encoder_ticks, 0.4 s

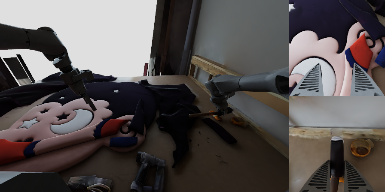R joints 5 -45 -120 -65 162 20 -59, 437 -531 57, 30 -52 -80, -94 -31 -16, 41. L joints -30 54 123 -77 -55 53 -52, 357 350 162, 16 -17 -97, -73 -69 0, 97. Base. Camera -230 23 570, 86 0 -50, 0 -100 0
2099,1538,688,1309,3894,2276,1381,41,1712,2661,3451,1170,1417,2652,1455,97,0,0,2048

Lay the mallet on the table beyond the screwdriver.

2182,1502,675,1247,3885,2263,1327,0,1712,2661,3451,1170,1417,2652,1455,98,0,0,2048
